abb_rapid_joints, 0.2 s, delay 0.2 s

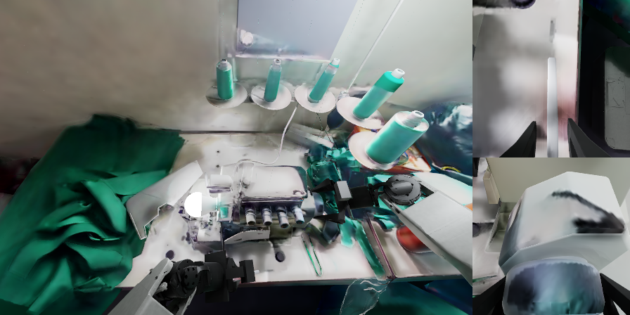R joints -28 -36 40 70 -11 3 66, 615 -146 87, 5 81 -58, 100 -1 8, 74. L joints 7 37 -37 -97 -10 24 58, 442 94 14, 4 -58 -81, -100 -8 1, 27. Camera 426 116 619, 56 -5 -83, -2 -100 4
T_ROB_R: MoveAbsJ [-28.0,-36.2,39.7,70.3,-10.5,3.3,65.7], vmax, fine, tool0;
T_ROB_R: g_MoveTo 74.0;
T_ROB_L: MoveAbsJ [7.3,37.1,-36.9,-96.8,-10.4,23.9,58.1], vmax, fine, tool0;
T_ROB_L: g_MoveTo 26.7;

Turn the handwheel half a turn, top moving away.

T_ROB_R: MoveAbsJ [-35.0,-31.9,42.4,59.0,-15.0,-8.6,80.5], vmax, fine, tool0;
T_ROB_R: g_MoveTo 90.0;
T_ROB_L: MoveAbsJ [8.0,41.4,-38.2,-106.6,-17.0,27.9,57.6], vmax, fine, tool0;
T_ROB_L: g_MoveTo 27.7;
